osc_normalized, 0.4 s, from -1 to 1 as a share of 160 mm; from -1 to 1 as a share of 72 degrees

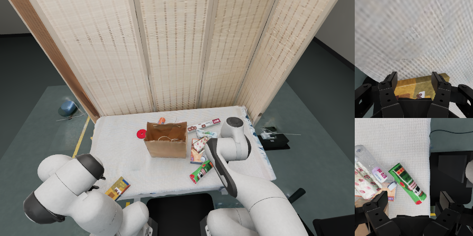R 323 -252 310, -3 -2 -100, -100 0 3, 85. L 270 521 71, 8 -37 -93, 76 -58 30, 56. Camera -55 0 1165, 62 -1 -79, -3 -100 -1

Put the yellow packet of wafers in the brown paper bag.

[0.000, 0.000, 0.000, 0.000, 0.000, 0.000, -1.00, -0.291, 0.060, 0.240, -0.364, -0.389, 0.060, -0.32]
